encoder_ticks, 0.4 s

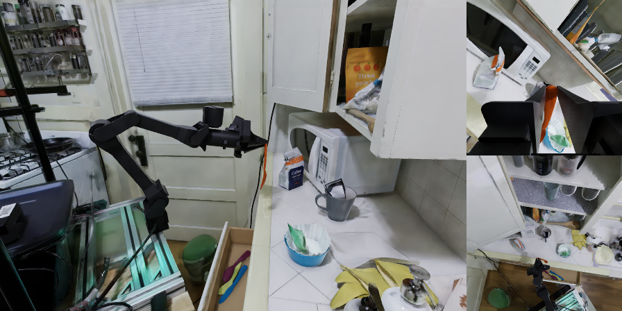R joints -4 65 39 16 23 -37, 373 -93 261, 88 -45 -17, -24 -72 65, 15. Camera -73 -691 510, 45 82 -36, 87 -50 -4
2004,2792,2487,2231,2307,1623,15

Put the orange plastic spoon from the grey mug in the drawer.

2008,2823,2455,2212,2305,1594,0
